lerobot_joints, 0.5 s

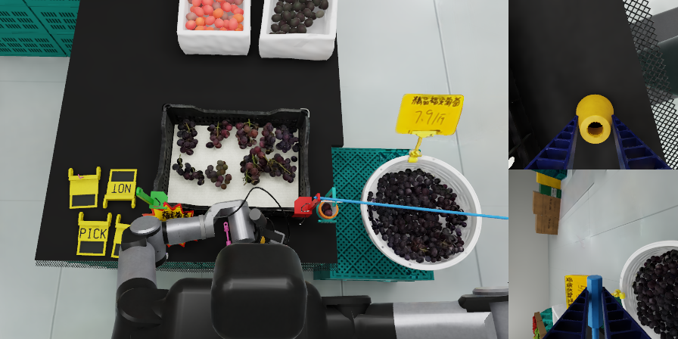R joints -9 -115 85 -68 -82 -47 45, 258 -790 342, 76 -42 -49, -54 1 -84, 17. L joints -50 23 -70 -94 51 72 119, 237 -43 34, -9 -26 -96, -96 29 1, 41. Camera 79 -8 1394, 29 -1 -96, 1 -100 2
{"right_j1.pos": -9.1, "right_j2.pos": -114.7, "right_j3.pos": 84.6, "right_j4.pos": -68.3, "right_j5.pos": -82.5, "right_j6.pos": -47.2, "right_j7.pos": 44.7, "right_grip.pos": 16, "left_j1.pos": -50.3, "left_j2.pos": 23.1, "left_j3.pos": -69.9, "left_j4.pos": -93.9, "left_j5.pos": 50.9, "left_j6.pos": 72.3, "left_j7.pos": 118.9, "left_grip.pos": 40}

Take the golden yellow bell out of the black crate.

{"right_j1.pos": -9.1, "right_j2.pos": -114.7, "right_j3.pos": 84.6, "right_j4.pos": -68.3, "right_j5.pos": -82.5, "right_j6.pos": -47.2, "right_j7.pos": 44.7, "right_grip.pos": 0, "left_j1.pos": -50.3, "left_j2.pos": 23.1, "left_j3.pos": -69.9, "left_j4.pos": -94.1, "left_j5.pos": 50.5, "left_j6.pos": 72.2, "left_j7.pos": 118.6, "left_grip.pos": 54}
